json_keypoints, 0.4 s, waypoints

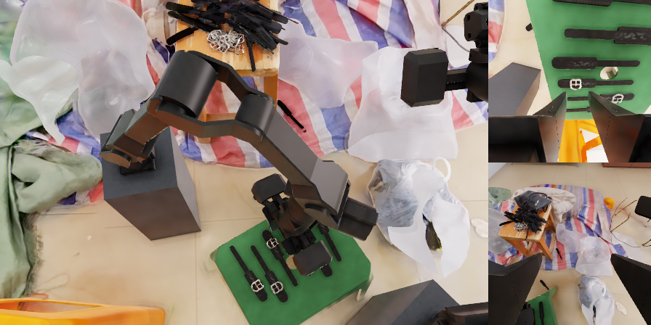R 277 -91 282, 59 48 -65, 63 -78 0, 86. L 27 4 -61, -22 13 -97, -48 -87 -1, 27. Camera -145 -42 742, 31 21 -93, 53 -85 -2
{"right": {"points": [206.1, -148.4, 360.0, 243.5, -49.5, 282.3, 310.4, -131.8, 282.2]}, "left": {"points": [53.2, -11.7, 55.2, 15.9, -16.9, -61.1, 38.6, 24.0, -60.8]}}

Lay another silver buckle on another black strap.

{"right": {"points": [206.1, -148.4, 360.1, 243.4, -49.5, 282.3, 310.4, -131.8, 282.2]}, "left": {"points": [195.7, 40.2, 95.7, 163.2, 17.9, -20.0, 182.8, 60.1, -24.2]}}
